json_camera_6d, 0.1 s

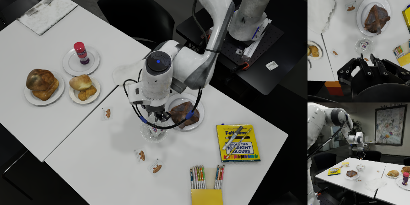R 0 53 949, -4 46 89, 77 58 -27, 34. Camera 1037, 0 -46 -89
{"arm": {"position": [0.000, 0.053, 0.949], "rotation": [0.642, -0.669, 0.375, 0.766, 0.582, -0.273], "gripper": 0.034}}

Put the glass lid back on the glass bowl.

{"arm": {"position": [0.005, 0.053, 0.947], "rotation": [0.649, -0.677, 0.348, 0.761, 0.577, -0.297], "gripper": 0.034}}
